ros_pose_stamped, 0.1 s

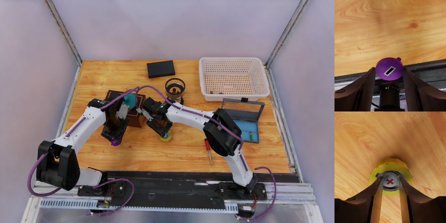R 260 45 37, 15 20 -97, 81 -58 1, 23. L 195 253 101, 8 -1 -100, -26 -97 -1, 41. Camera -167 0 976, 50 3 -86, 2 -100 -2
right_pose: {position: {x: 0.2602, y: 0.0451, z: 0.0373}, orientation: {x: -0.883, y: -0.453, z: -0.112, w: 0.054}}
right_gripper: {position: 0.0233}
left_pose: {position: {x: 0.1955, y: 0.2533, z: 0.1011}, orientation: {x: 0.991, y: -0.129, z: 0.041, w: 0.001}}
left_gripper: {position: 0.0410}

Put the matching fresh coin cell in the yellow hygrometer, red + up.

right_pose: {position: {x: 0.2595, y: 0.0431, z: 0.0341}, orientation: {x: -0.883, y: -0.453, z: -0.107, w: 0.054}}
right_gripper: {position: 0.0000}
left_pose: {position: {x: 0.1956, y: 0.2534, z: 0.1013}, orientation: {x: 0.991, y: -0.130, z: 0.041, w: 0.001}}
left_gripper: {position: 0.0000}
